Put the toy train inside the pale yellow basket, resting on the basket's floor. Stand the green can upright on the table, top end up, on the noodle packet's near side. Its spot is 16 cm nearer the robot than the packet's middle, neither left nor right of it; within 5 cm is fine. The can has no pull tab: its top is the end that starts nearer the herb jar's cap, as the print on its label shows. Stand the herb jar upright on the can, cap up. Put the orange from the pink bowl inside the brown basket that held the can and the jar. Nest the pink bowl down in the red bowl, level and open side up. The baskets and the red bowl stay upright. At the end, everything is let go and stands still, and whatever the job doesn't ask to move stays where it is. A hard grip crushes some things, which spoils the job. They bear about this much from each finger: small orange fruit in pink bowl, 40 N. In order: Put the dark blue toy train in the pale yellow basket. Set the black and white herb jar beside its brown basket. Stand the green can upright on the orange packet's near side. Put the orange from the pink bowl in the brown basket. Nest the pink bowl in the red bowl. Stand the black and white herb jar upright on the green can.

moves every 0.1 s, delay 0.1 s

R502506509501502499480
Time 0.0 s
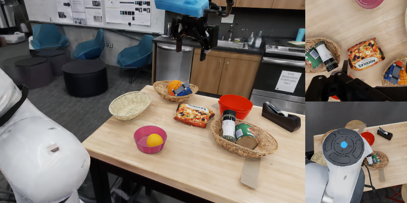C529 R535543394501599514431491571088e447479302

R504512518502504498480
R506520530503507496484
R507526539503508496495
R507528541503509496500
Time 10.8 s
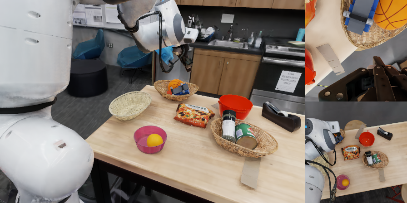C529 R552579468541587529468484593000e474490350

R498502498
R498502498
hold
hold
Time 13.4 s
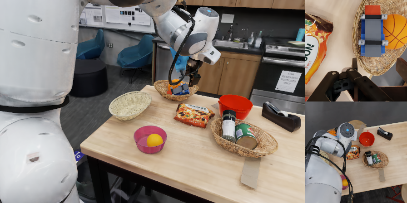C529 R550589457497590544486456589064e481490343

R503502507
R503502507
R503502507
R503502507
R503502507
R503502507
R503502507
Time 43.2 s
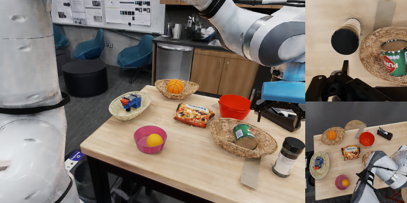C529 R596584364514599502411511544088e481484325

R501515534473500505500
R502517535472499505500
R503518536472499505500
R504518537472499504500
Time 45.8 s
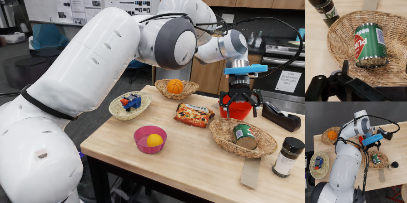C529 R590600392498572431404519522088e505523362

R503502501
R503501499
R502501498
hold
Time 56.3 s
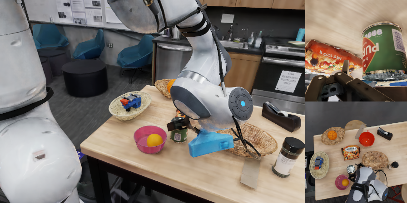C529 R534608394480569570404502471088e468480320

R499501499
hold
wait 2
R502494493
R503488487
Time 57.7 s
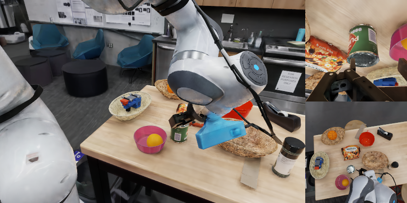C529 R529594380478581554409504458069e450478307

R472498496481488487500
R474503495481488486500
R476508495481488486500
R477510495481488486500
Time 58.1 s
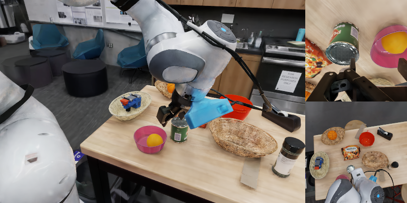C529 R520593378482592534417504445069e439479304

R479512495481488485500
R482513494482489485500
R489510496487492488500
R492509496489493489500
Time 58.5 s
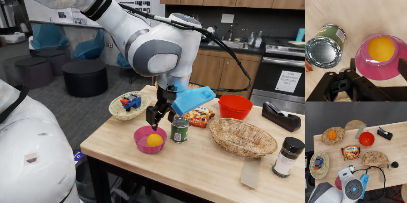C529 R513597377492599513424502435069e433480303

R495508496490494489500
R496508497491495490500
R496507499492496492500
R495506501494496493500
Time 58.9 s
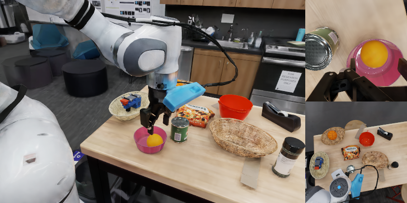C529 R510599375500600503428502430069e429481304

R498504502496497495500
R498502505498497499500
R497501507500497502500
R497500508501498503500
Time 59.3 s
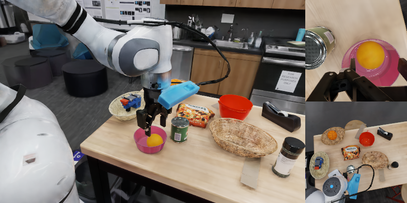C529 R509600374502600499430501429069e428482304

R497500508501498503500
R497500508501498503500
R497500508501498503500
R497500508501498503500
R497500508501498503500
R497500508501498503500
R498499507501498503500
R499500504
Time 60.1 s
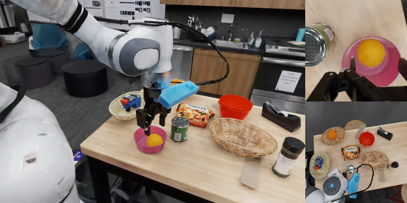C529 R508600376500600500431500428069e429481305

hold
hold
hold
hold
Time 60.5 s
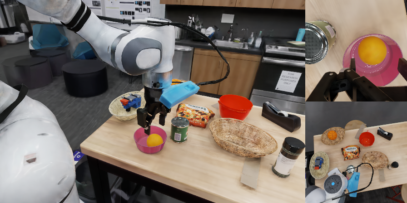C529 R508600377499600500432499427069e431481305

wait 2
R499509499
R499518499500501499500
R499518499
R500523499
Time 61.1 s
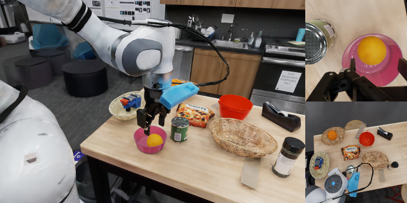C529 R508602376498600499432498427069e432480306

R501524500
R501524500
R501523500
R500519501
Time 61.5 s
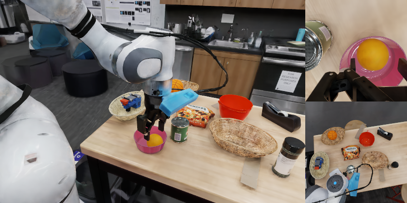C529 R508607376497600499432498427069e435480308

R500516501
R500515501
R501515501501501497500
R500515501501501497500
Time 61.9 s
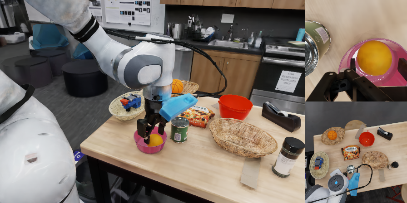C529 R508611376497600499432498427069e438479310

R500513500
R500510500
R500507500
R500506501501501497487
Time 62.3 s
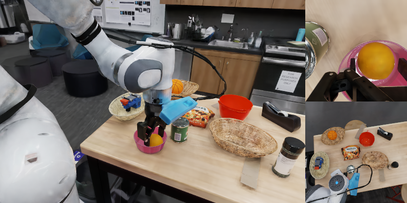C529 R508613376497600499432497427069e439479311

R500505501501501497487
R500504500500501498491
R500503499
R500502499
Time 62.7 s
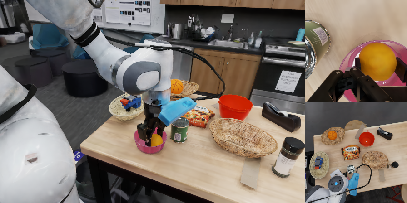C529 R508614377499600500432499427056e439479312

R500501498
hold
hold
hold
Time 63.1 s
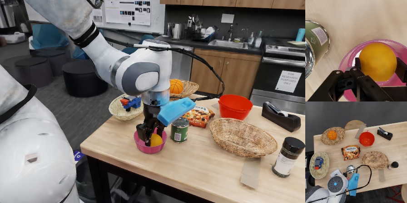C529 R508614377499600500431500428056e439479312

hold
R501500499500500500460
R501500499500500500460
R501500499500500500460
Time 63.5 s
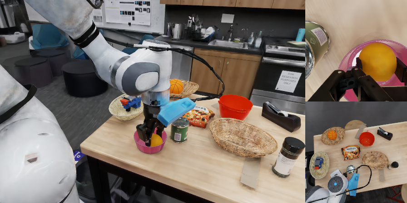C529 R508614377499600500431500428050e439479312

R501500499500500500460
R501500499500500500460
R501500499500500500460
hold
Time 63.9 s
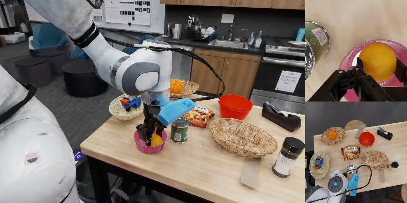C529 R508614376499600500431500428050e439479311

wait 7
R500490499
R499481499
R499465498
R498451498
R508441500
R517436501
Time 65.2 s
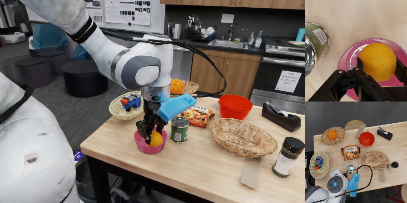C529 R508606376499600500430499428050e435480308

R529445502
R538456502
R541467502
R545477504
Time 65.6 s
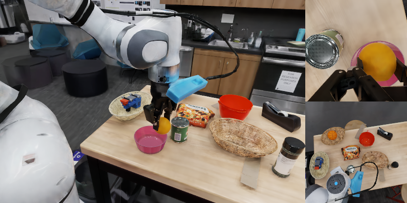C529 R517593375502600501430502429050e432481305

R548483506498498503490
R551486508498498503490
R540490508498498503490
R541492509499498503490
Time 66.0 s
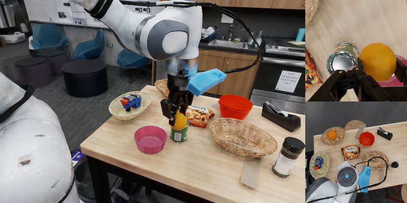C529 R530590375502600501429502429050e439479310

R543492509499498503490
R548491509499498502490
R541492508499498502490
R542495508499498502490
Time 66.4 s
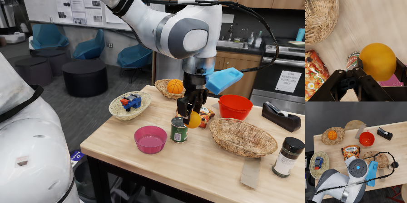C529 R541589376501600501429502429050e448478315

R544497508498498502490
R549497508498497502490
R541496508499497502490
R543499508499498502490
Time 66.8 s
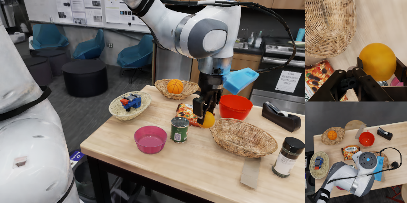C529 R553590377501600501429501429050e458478319

R545501508499498502490
R550502509499498502490
R541501508499498502490
R542505508498498502490
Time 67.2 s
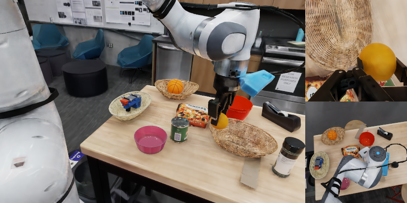C529 R564592378501600501429501429050e467480323

R543508509498497501490
R544509509498497501490
R545516508499497500490
R545523508499497500490
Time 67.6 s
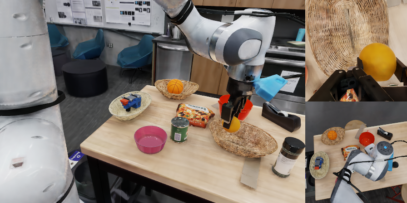C529 R575596378500600500429500429050e477483327

R541524507499497499490
R534528508499496498490
R527527508499496497490
R521524508499496497490
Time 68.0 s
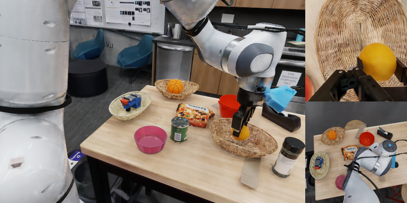C529 R583606378500600500430500428050e486488331

R516516507500497498490
R513512507500497498490
R511508507500497498490
R510506507500498498490
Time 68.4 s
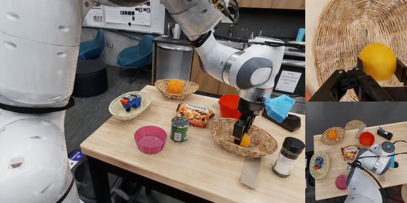C529 R585613378501600499431500428050e490490332

R509506507
R509505507
R506503508500499499490
R503502509500499500490
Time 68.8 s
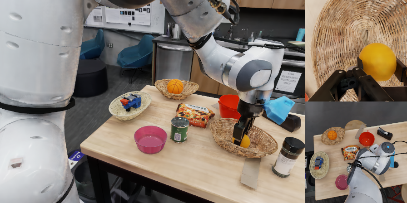C529 R585613378501600499431500428050e491491333

R501500510500500501490
R500500510
R500500510500500502526
R500500510500500502526
R500500510500500502526
R500499510501500501518
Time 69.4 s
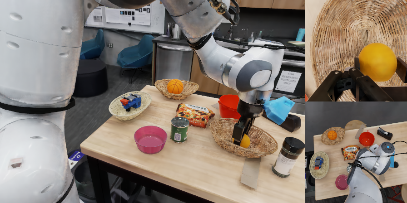C529 R585614378500600499431500428068e491491333

R501497511501500501508
R500496510
R500496508
R500498505
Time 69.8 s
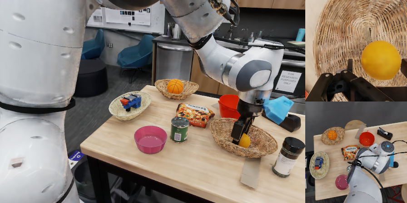C529 R585613380500600500431500428076e491491333

hold
hold
R500501498
R500501497
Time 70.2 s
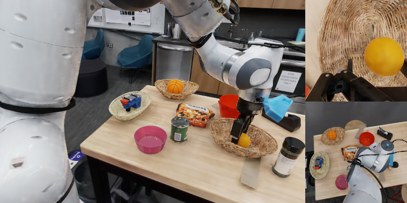C529 R585613381499600500431500428076e492491334

R500500498
R500499498
hold
hold
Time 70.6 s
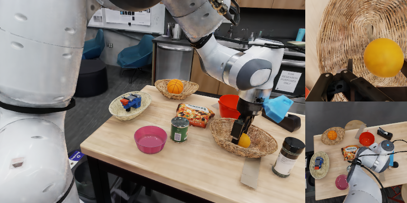C529 R585613380499600500431499428076e491491334

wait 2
R499490500
R499480500
R497465500
R495453499
R483446499500500500488
R471444498500500500488
